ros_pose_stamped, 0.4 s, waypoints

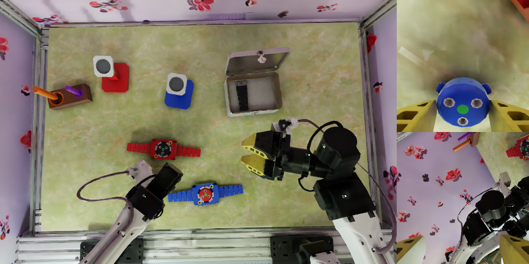R 311 -89 278, 19 95 -24, -50 -11 -86, 62. L 215 155 24, 11 6 -99, 62 -78 2, 42. Camera 307 20 862, 9 0 -100, -2 -100 0
right_pose: {position: {x: 0.3111, y: -0.0892, z: 0.2782}, orientation: {x: -0.741, y: 0.266, z: 0.090, w: 0.610}}
right_gripper: {position: 0.0616}
left_pose: {position: {x: 0.2154, y: 0.1545, z: 0.0236}, orientation: {x: -0.942, y: -0.330, z: -0.061, w: 0.012}}
left_gripper: {position: 0.0420}

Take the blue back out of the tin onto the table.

right_pose: {position: {x: 0.3109, y: -0.0892, z: 0.2784}, orientation: {x: -0.741, y: 0.266, z: 0.090, w: 0.610}}
right_gripper: {position: 0.0618}
left_pose: {position: {x: 0.2090, y: 0.1618, z: 0.0217}, orientation: {x: -0.940, y: -0.337, z: -0.047, w: 0.038}}
left_gripper: {position: 0.0271}
